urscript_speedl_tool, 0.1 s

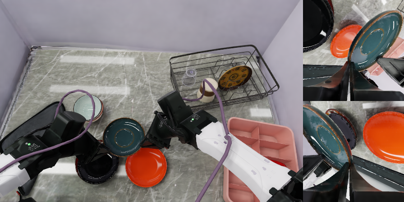R -12 679 232, -57 80 18, 76 59 -26, 5. L -135 675 207, 40 83 39, 60 -56 58, 5. Camera 827, 2 87 49, 100 -2 0

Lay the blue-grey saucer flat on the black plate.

speedl(in_tool([-0.005, 0.001, -0.003, 0.00, 0.00, 0.00]), a=5) # right
rq_move(255) # right
speedl(in_tool([0.000, 0.000, 0.000, 0.00, 0.00, 0.00]), a=5) # left
rq_move(184) # left
